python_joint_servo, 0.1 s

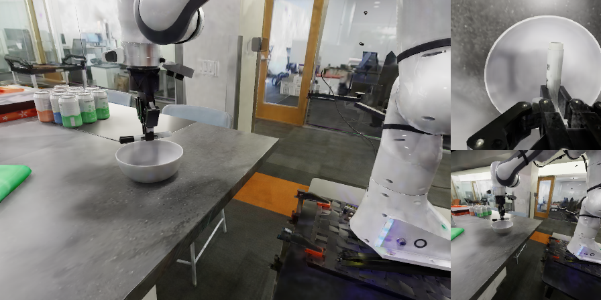R joints 1 14 13 -114 -3 128 -41, 580 135 117, 0 0 -100, -82 57 0, 15. Camera 151 626 355, 37 -84 -40, -91 -42 5
arm.servo_j([0.017, 0.239, 0.222, -1.996, -0.061, 2.233, -0.715])
arm.gripper.move(0.015)

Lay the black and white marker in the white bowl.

arm.servo_j([0.018, 0.275, 0.217, -2.020, -0.073, 2.295, -0.708])
arm.gripper.move(0.000)
